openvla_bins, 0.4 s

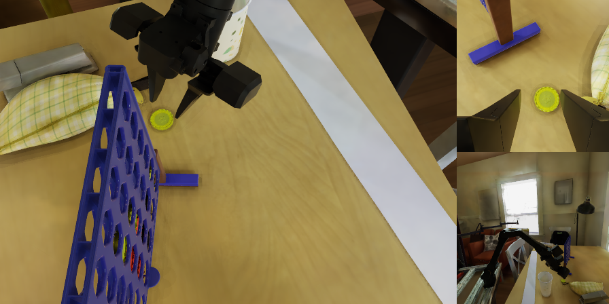R -77 -65 567, -38 74 56, -83 -54 14, 36. Camera 532, 0 -46 -89

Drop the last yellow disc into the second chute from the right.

121 125 144 128 151 121 107
